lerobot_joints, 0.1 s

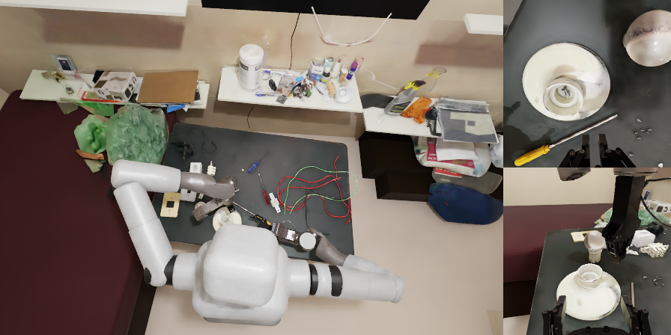R joints -8 67 -53 -120 23 -20 15, 194 -15 100, 22 95 -21, 97 -23 0, 70. L joints -107 28 122 -117 40 -51 -41, 273 86 97, 0 0 -100, 82 57 0, 11. Camera 25 -13 1238, 36 1 -93, 6 -100 2
{"right_j1.pos": -8.4, "right_j2.pos": 66.5, "right_j3.pos": -53.1, "right_j4.pos": -119.6, "right_j5.pos": 22.9, "right_j6.pos": -20.1, "right_j7.pos": 14.8, "right_grip.pos": 99, "left_j1.pos": -106.6, "left_j2.pos": 28.4, "left_j3.pos": 122.3, "left_j4.pos": -117.2, "left_j5.pos": 39.5, "left_j6.pos": -51.3, "left_j7.pos": -40.6, "left_grip.pos": 16}

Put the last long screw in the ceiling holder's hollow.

{"right_j1.pos": -8.4, "right_j2.pos": 66.5, "right_j3.pos": -53.1, "right_j4.pos": -119.6, "right_j5.pos": 22.9, "right_j6.pos": -20.1, "right_j7.pos": 14.8, "right_grip.pos": 100, "left_j1.pos": -105.0, "left_j2.pos": 26.9, "left_j3.pos": 120.9, "left_j4.pos": -111.3, "left_j5.pos": 42.0, "left_j6.pos": -54.3, "left_j7.pos": -37.5, "left_grip.pos": 15}
